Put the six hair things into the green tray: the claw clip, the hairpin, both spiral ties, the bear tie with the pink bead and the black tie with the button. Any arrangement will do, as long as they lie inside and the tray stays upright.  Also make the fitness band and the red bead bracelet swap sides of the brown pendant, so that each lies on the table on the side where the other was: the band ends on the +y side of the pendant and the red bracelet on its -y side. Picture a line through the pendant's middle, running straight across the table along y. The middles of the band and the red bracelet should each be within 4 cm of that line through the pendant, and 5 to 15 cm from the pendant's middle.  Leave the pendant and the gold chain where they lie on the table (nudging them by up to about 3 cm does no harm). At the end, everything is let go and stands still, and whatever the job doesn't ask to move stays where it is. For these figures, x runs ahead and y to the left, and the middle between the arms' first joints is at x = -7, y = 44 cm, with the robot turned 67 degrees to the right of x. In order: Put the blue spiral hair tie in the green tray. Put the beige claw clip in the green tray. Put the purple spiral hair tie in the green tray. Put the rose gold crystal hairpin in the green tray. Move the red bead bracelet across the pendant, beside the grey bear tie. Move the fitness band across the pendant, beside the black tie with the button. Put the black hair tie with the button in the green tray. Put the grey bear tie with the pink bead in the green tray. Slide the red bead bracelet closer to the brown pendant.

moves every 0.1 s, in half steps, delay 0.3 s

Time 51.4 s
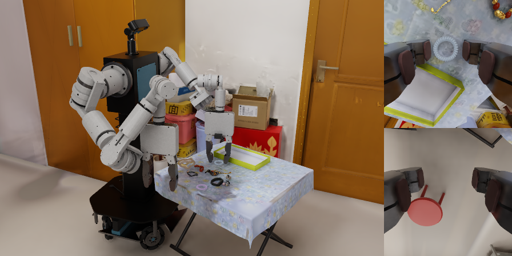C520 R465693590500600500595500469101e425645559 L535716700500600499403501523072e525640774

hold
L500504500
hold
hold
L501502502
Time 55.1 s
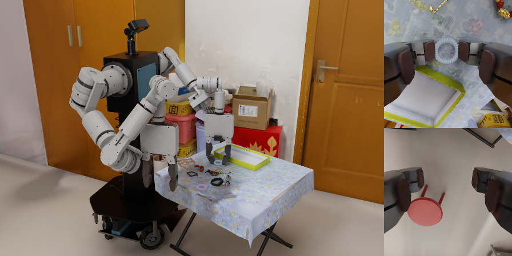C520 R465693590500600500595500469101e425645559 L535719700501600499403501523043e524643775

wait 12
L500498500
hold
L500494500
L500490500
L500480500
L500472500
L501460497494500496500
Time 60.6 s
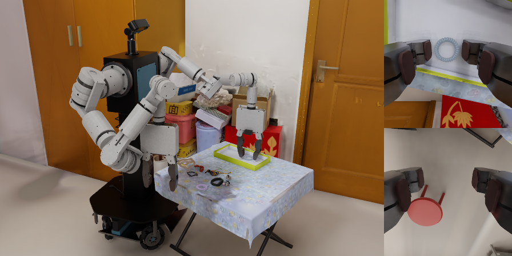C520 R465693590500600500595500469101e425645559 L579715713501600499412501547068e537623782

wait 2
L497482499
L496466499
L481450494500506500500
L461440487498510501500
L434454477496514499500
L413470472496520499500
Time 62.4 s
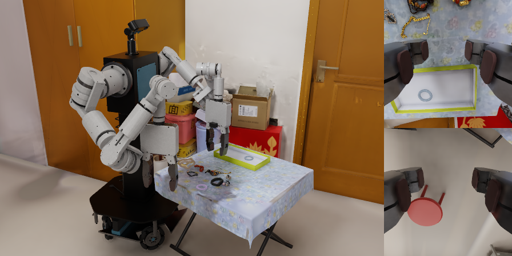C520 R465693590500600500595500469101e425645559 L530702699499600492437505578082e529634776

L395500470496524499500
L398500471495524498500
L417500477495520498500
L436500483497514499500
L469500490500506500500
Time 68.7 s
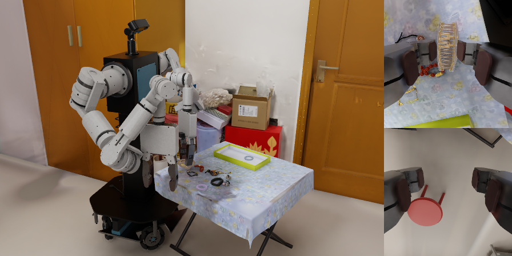C520 R465693590500600500595500469101e425645559 L491713689498599486461512591051e506655765

hold
hold
hold
hold
hold
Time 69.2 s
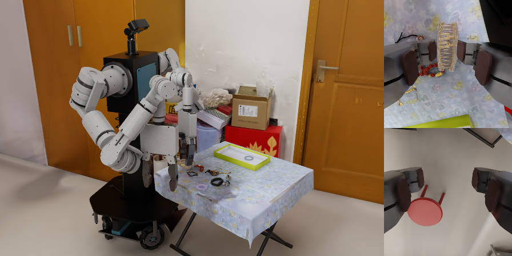C520 R465693590500600500595500469101e425645559 L491713689498599486461512591050e506655765

hold
hold
hold
hold
hold
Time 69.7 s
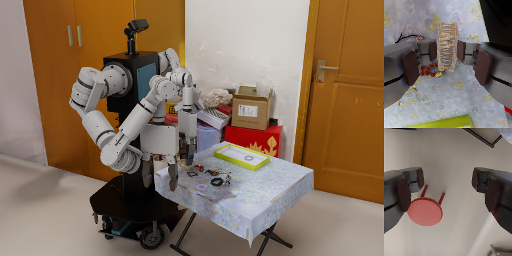C520 R465693590500600500595500469101e425645559 L491713689498599486461512591050e506655765

hold
hold
hold
hold
hold
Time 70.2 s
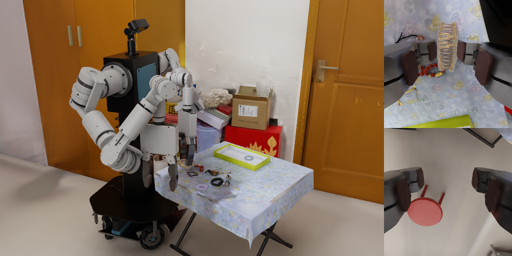C520 R465693590500600500595500469101e425645559 L491713689498599486461512591051e506655765

hold
hold
L500500500500500500484
L500500500500500500485
hold
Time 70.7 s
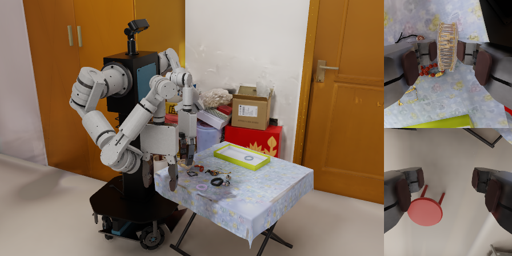C520 R465693590500600500595500469101e425645559 L491713689498599486461512591050e506655765

hold
hold
hold
hold
hold
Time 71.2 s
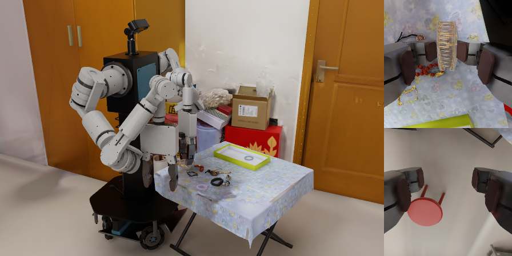C520 R465693590500600500595500469101e425645559 L491713689498599487461512591033e506655765

hold
hold
hold
hold
L500496500
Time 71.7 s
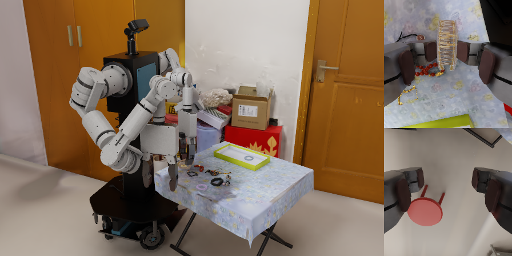C520 R465693590500600500595500469101e425645559 L491713689498599487461512591034e506655765

L500494500
L500482500500500500505
L500472500
L499456498493500498505
L499444498486500497500
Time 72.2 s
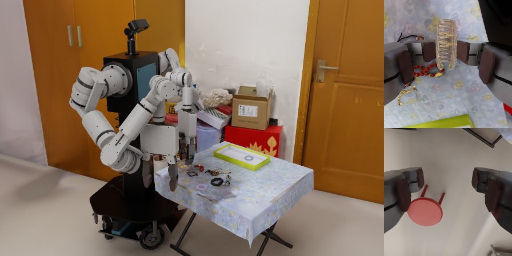C520 R465693590500600500595500469101e425645559 L491713689498599487461511591035e506654765

L500466500490500497500e521490510
L500492500e517490506
hold
hold
hold
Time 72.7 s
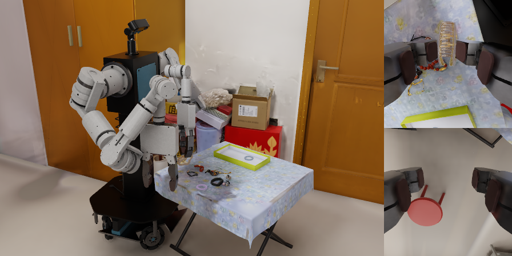C520 R465693590500600500595500469101e425645559 L490703689499598481461517591034e508652764

L513490506501494502500
L524478513503490503500
L550480526505484502500
L573486537506476504500e547478530
L585494546506472504500e556478543
L595498551507470502500
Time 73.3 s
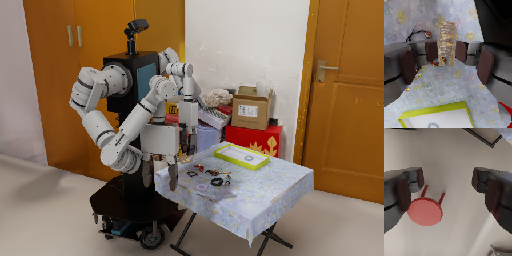C520 R465693590500600500595500469101e425645559 L494700691499598482456516589034e511650765

L594500553508470504500
L591500552508470504500
L592500549507468502500e547474547
L592500549507470502500e550468550
L596500552507470502500
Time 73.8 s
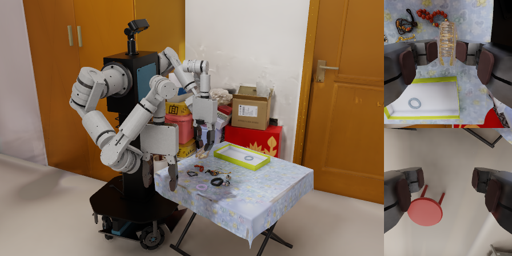C520 R465693590500600500595500469101e425645559 L518699704499599489434508575034e521646774

L593500551507470502500
L591506552507470502500
L591512552507470502500e532472542
L573528542506476500500e524482538
L557542533506480500500
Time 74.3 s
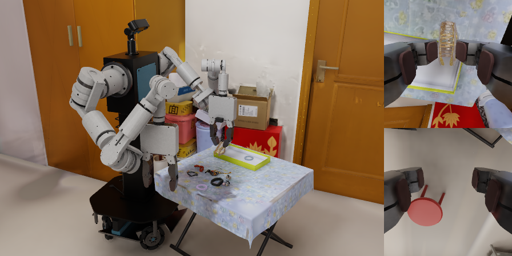C520 R465693590500600500595500469101e425645559 L542700718500600496415502553034e530641784

L531544521504488501500
L513540512
L505530507
L501522502
L500510500500498500521
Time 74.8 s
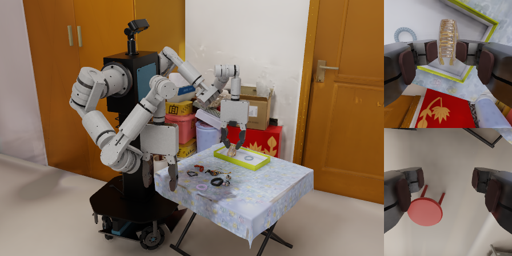C520 R465693590500600500595500469101e425645559 L558708726500600500407500537034e534639792

L500506500500498500519
L500500500500500500523
L500500500500500500519
L500500500500500500505
hold
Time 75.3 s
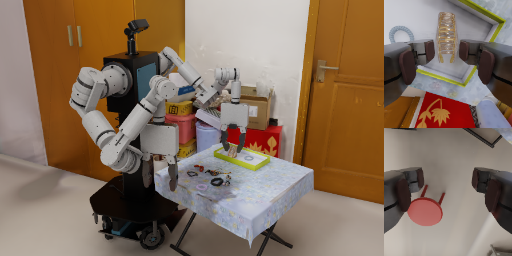C520 R465693590500600500595500469101e425645559 L558711727500600500407500537060e534641793

hold
hold
hold
hold
hold
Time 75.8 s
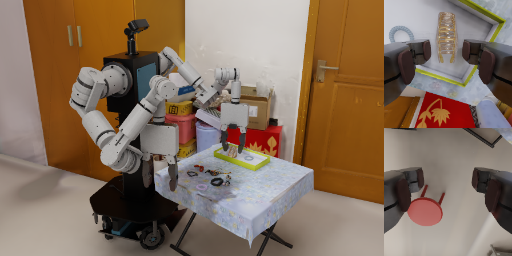C520 R465693590500600500595500469101e425645559 L558711727500600500407500537071e534641793

hold
hold
hold
hold
hold
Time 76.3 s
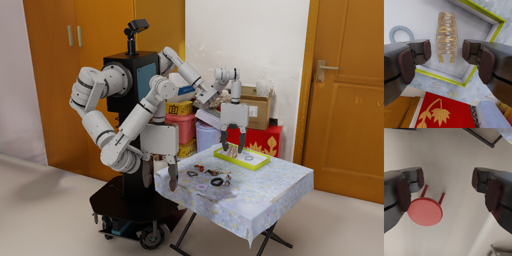C520 R465693590500600500595500469101e425645560 L558711727500600500407500537071e534640793

R516500513500506500500 L501486502
R529500528500512500500 L499470503
R548500549500516500492 L500450511
R561500563500522500492 L501434515
R569498573502524499493 L501436538
R574498575502526499491 L500442559
R574500575500526500489 L500462577
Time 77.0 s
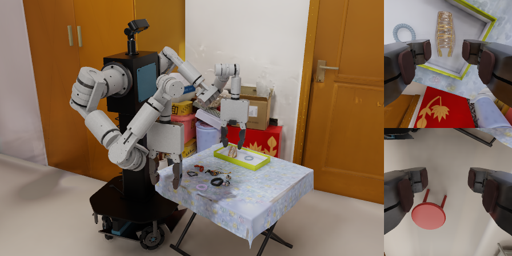C520 R472694597499600499591501458091e433644565 L558704729500600500407500537071e535638793

R574498580500526500491 L499482592
R574500575499526498507 L497494597
R572502576499526498500 L497500597
R567518572500524500500 L498502577
R562534565500522500500e528512571 L498502560
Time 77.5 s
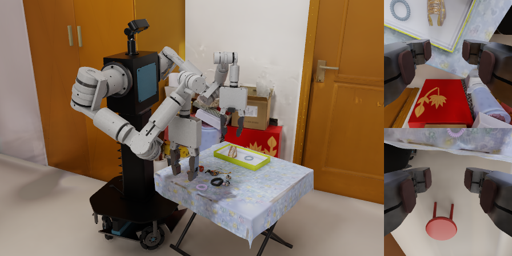C520 R492694617499600500576501435074e450642581 L557693747500600500407500537071e538638803

R543556548502516499500e508532557 L499500532
R527574533503510501500 L501500508e505494519
R511566517501506502500 Le505490515
R502550506
R498526501
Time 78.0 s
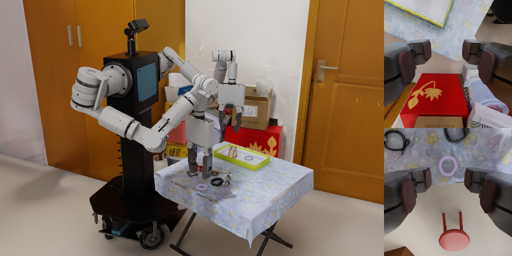C520 R509703632501600500562500422074e458643596 L557693763500600500407500536071e537642815

R498506501
hold
hold
hold
hold
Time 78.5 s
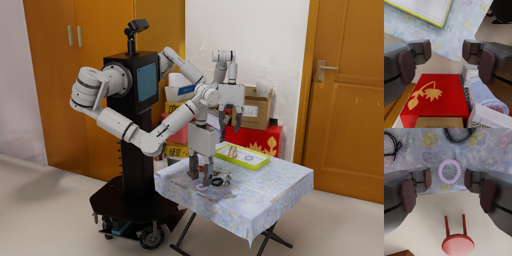C520 R509712634500600501560501420074e455648598 L557693764500600500407500537071e538641816

hold
hold
hold
hold
hold
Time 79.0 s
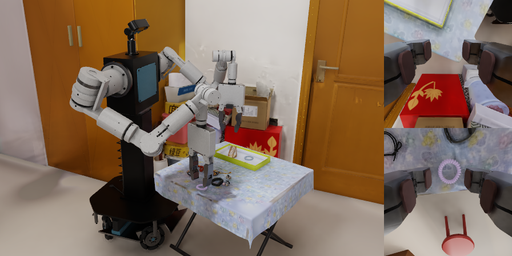C520 R509712634500600501560501420073e455648598 L557693764500600500407500537071e538641816

hold
hold
hold
hold
hold
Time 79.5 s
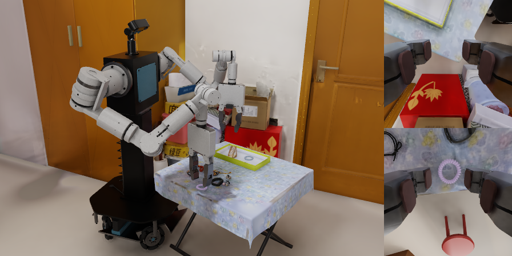C520 R509712634500600501560501420073e455648598 L557693764500600500407500537071e538641816

hold
hold
hold
hold
hold
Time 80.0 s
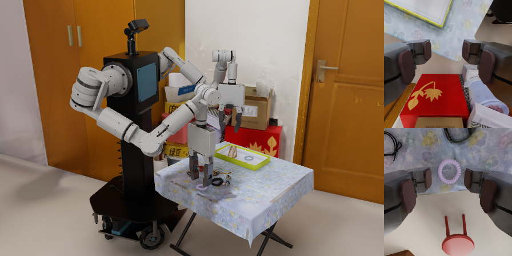C520 R509712634500600501560501420073e455648598 L557693764500600500407500537071e538641816

hold
hold
hold
hold
hold
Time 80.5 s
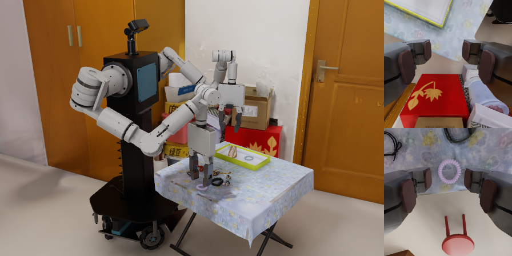C520 R509712634500600501560501420073e455648598 L557693764500600500407500537071e538641816

hold
hold
hold
R502502499
R503502501
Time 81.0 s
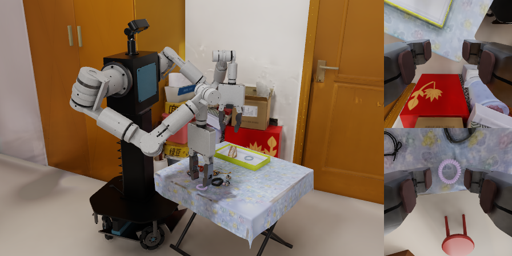C520 R509712634500600501560501420072e455648598 L557693764500600500407500537071e538641816

R503502501
R504504501
R504502501
R505502502
R505502502
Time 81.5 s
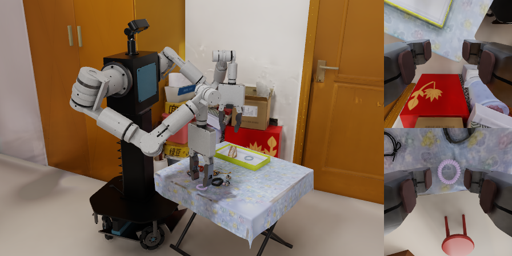C520 R510712634500600500560500420072e455648598 L557693764500600500407500537071e538641816

R503504501
R502502499e500506511
R502502499e499506509
R501504502
R498506501
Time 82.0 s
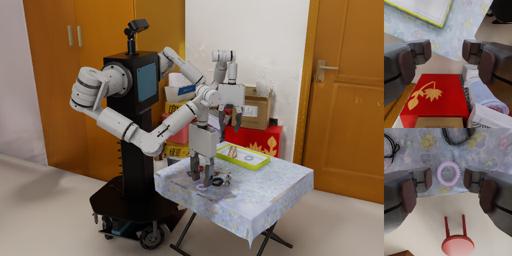C520 R511713634500600500560500420071e455648599 L557693764500600500407500537071e538641816

R501506502
R501506502
R500504500
R500504500
R500504500
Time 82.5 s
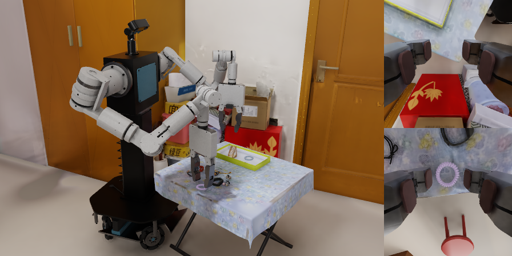C520 R511713634500600500560500420071e455649600 L557693764500600500407500537071e538641816

R500506500
R500506500
R500506500
R500506500
R500504500
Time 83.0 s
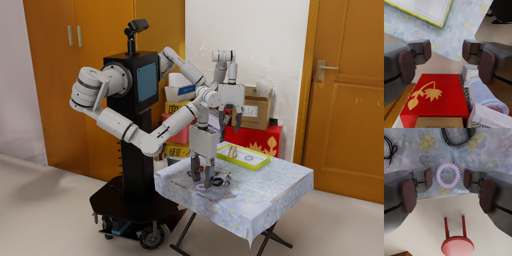C520 R511714635500600500561500420071e455650600 L557693764500600500407500537071e538641816

R500504500
R502506499
R500504500
R500504500
R500506500
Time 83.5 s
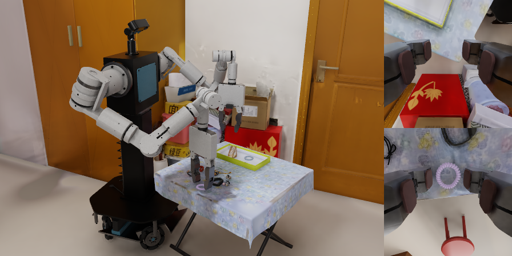C520 R511716635500600500561500420071e454650600 L557693764500600500407500537071e538641816

R500506500
R500504500
R499504498
R500504500
R500504500
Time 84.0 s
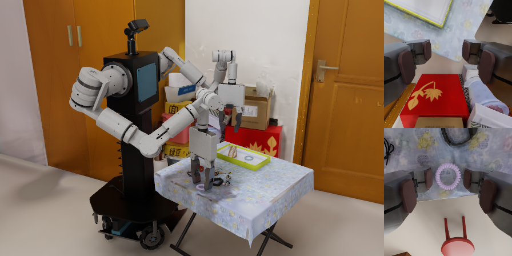C520 R511717635500600500561500420071e454651600 L557693764500600500407500537071e538641816

hold
hold
R502502499
R500504500
hold
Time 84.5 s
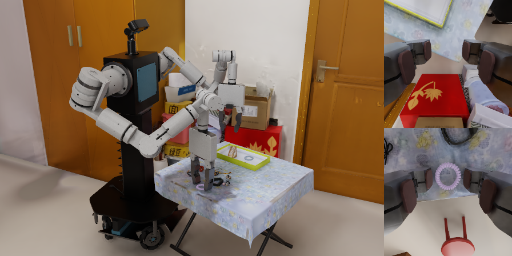C520 R511717634500600500561500420072e454651600 L557693764500600500407500537071e538641816

R500504500
hold
hold
R500502500
R500504500
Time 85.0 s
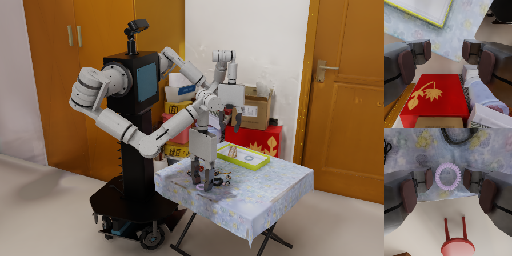C520 R511718634500600500561500420072e453652600 L557693764500600500407500537071e538641816

R500504500
R500500500
hold
hold
R500498500
R500496500
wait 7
R500500500500500500489
R500502500499500498489
R500504500499500498491
R500504500500500500493
hold
hold
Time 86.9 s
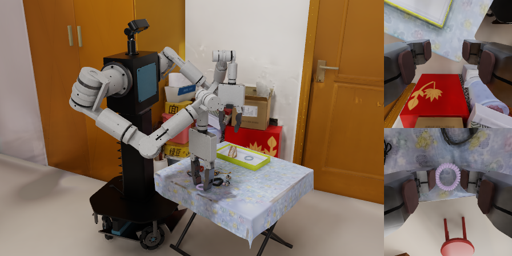C520 R511718634501600500561500421055e453652600 L557693764500600500407500537071e538641816

R500500500500500500495
R500502500500500500495
R500502500500500500507
hold
R500502500500500500496
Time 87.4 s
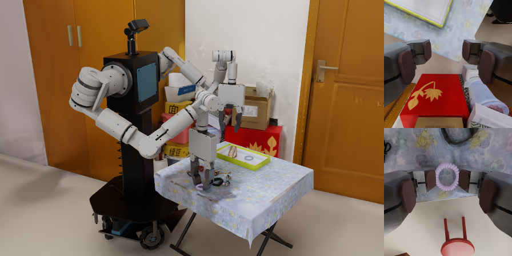C520 R511719634501600500561500420045e453652600 L557693764500600500407500537071e538641816

hold
R500502500500500500509
hold
hold
hold
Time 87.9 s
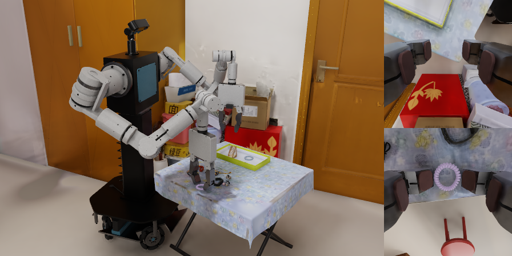C520 R511719634501600500561500420037e453652600 L557693764500600500407500537071e538641816

hold
hold
hold
hold
R500498500
R500496500
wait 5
R500500500
R500498500
R498494501
R500490500
R500482500
R500474500
R502460499500500494500
R503448501501500485500
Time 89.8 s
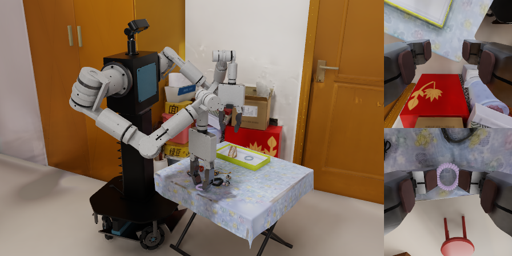C520 R511717634500600500560500420036e453652599 L557693764500600500407500537071e538641816

R503468501500500489500
R502494499
hold
hold
hold
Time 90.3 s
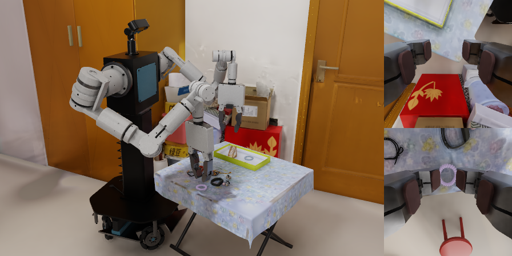C520 R511708634507600500560496420036e454650598 L557693764500600500407500537071e538641816

R500506500501500504539
R500512500501500508539
R501514502499500509510
R503512501501500508500
R500508500
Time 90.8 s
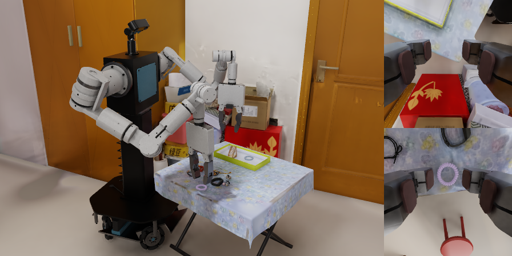C520 R511710634504600500560498420069e454650598 L557693764500600500407500537071e538641816

hold
hold
hold
hold
hold
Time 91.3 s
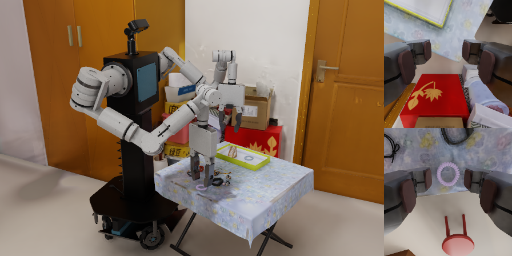C520 R511712634499600501560501420072e456648599 L557693764500600500407500537071e538641816

hold
hold
hold
hold
hold
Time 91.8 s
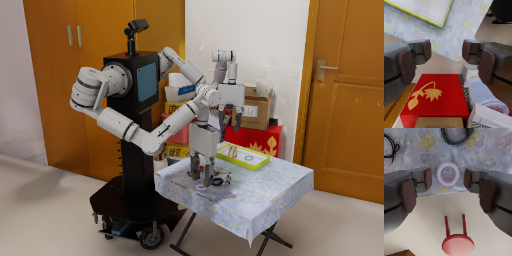C520 R511712634499600501560501420071e456648599 L557693764500600500407500537071e538641816

hold
hold
hold
hold
hold
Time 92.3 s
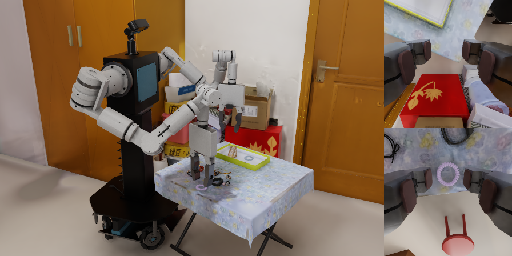C520 R511712634499600501560501420071e456648599 L557693764500600500407500537071e538641816

hold
hold
hold
hold
hold
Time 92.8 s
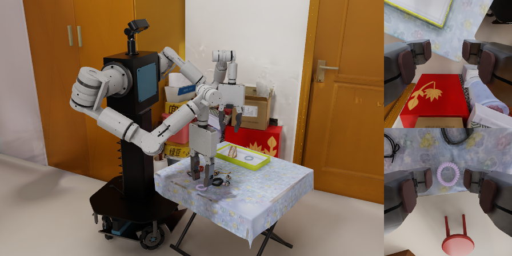C520 R511712634499600501560501420071e456648599 L557693764500600500407500537071e538641816

hold
hold
hold
hold
hold
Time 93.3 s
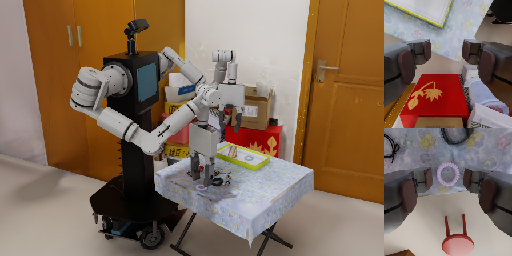C520 R511712634499600501560501420071e456648599 L557693764500600500407500537071e538641816

hold
hold
hold
hold
hold
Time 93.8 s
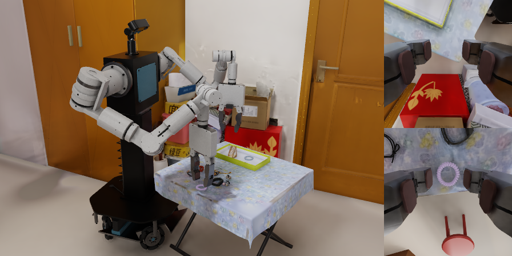C520 R511712634499600501560501420071e456648599 L557693764500600500407500537071e538641816

hold
hold
hold
hold
hold
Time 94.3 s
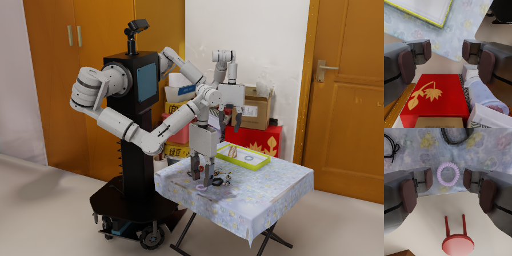C520 R511712634499600501560501420071e456648599 L557693764500600500407500537071e538641816

hold
hold
hold
hold
hold
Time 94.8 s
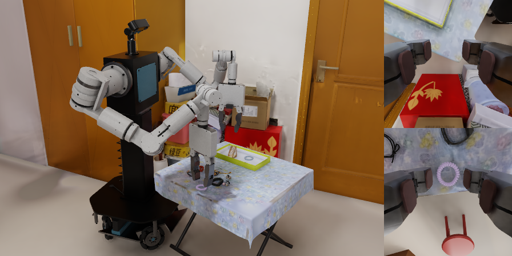C520 R511712634499600501560501420071e456648599 L557693764500600500407500537071e538641816

hold
hold
hold
hold
hold
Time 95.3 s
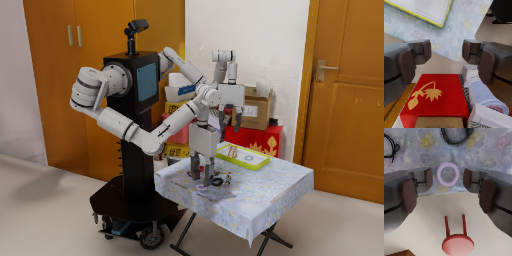C520 R511712634499600501560501420071e456648599 L557693764500600500407500537071e538641816

hold
hold
hold
hold
hold
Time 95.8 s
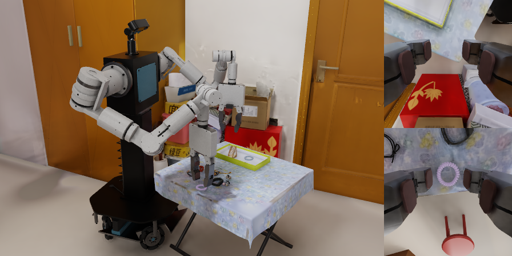C520 R511712634499600501560501420072e456648599 L557693764500600500407500537071e538641816

hold
hold
hold
hold
hold
